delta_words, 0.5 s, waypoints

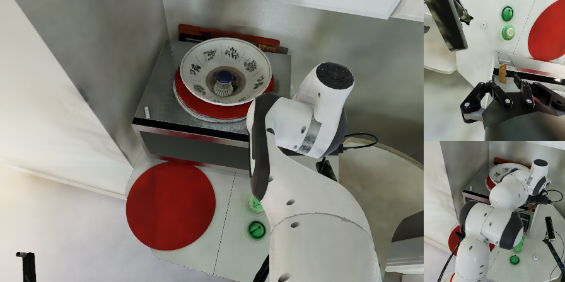R 229 668 384, 1 99 17, -100 1 0, 53. Camera 1028, 0 87 49, 100 0 0

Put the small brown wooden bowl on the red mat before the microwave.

R left 1 down 42 away 9 ccw 2 tipleft 1 open 1
